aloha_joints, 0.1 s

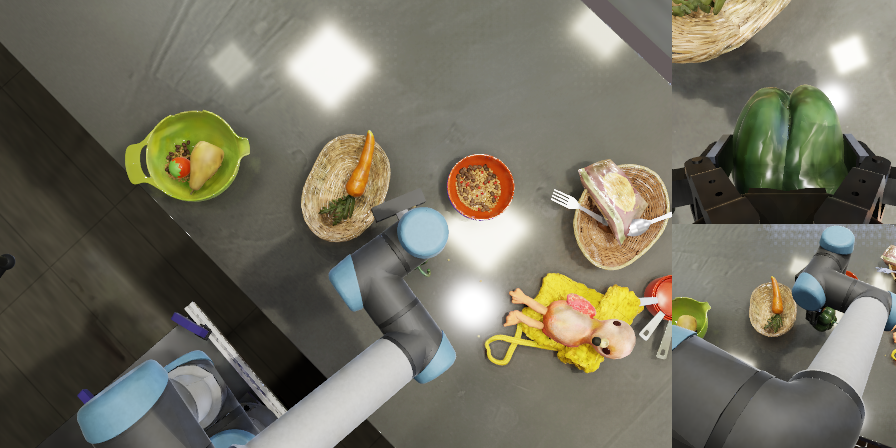R joints -191 -86 112 -116 -90 -77, 500 39 110, 0 0 -100, 91 -41 0, 70. Camera 333 63 1367, 9 8 -99, 69 -72 0
[-3.333, -1.498, 1.952, -2.028, -1.570, -1.343, 0.83]

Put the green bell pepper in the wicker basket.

[-3.170, -1.452, 1.877, -1.996, -1.572, -0.934, 0.36]
